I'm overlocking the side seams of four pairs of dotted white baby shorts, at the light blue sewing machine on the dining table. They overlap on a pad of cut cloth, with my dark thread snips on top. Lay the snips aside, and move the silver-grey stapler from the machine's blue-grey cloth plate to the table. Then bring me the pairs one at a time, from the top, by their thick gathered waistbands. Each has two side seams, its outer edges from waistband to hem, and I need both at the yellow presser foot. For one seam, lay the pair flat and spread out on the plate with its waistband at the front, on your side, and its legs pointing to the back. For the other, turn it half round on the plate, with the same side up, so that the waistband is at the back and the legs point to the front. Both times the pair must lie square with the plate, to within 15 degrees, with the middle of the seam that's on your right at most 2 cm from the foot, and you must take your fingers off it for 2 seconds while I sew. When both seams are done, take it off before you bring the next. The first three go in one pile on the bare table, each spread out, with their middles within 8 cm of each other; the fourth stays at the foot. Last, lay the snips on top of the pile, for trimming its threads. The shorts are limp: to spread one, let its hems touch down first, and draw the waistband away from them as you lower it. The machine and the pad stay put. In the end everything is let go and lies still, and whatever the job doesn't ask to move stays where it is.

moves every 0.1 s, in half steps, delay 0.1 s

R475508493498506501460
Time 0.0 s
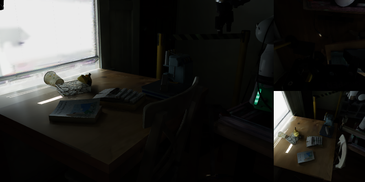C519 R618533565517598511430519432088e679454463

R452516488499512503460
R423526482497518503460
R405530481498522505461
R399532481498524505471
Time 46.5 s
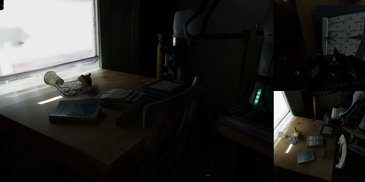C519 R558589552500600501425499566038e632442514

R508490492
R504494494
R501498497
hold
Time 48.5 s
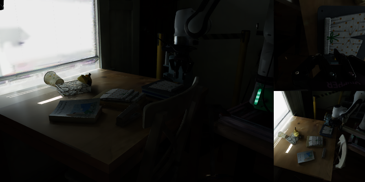C519 R560588551500600500424500566038e634441512

hold
hold
hold
hold
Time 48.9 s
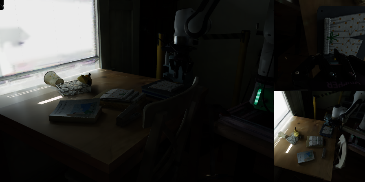C519 R559588551500600500424500566038e634441512

hold
hold
hold
hold
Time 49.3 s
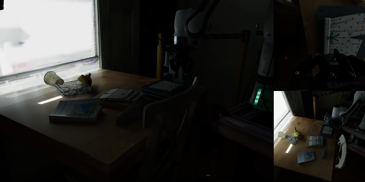C519 R559588551500600500424500566038e634441512

hold
hold
hold
hold
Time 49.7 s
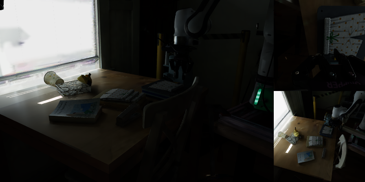C519 R559588551500600500424500566038e633441512

R500516500
R499528498
R499530498
R499534498
R500532500
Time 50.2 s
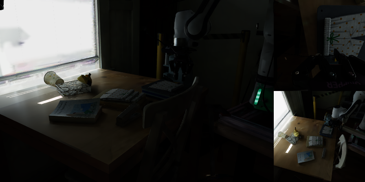C519 R559591551500600500424500566038e632442514

R500530500
R500524500
R501520502
R499518503
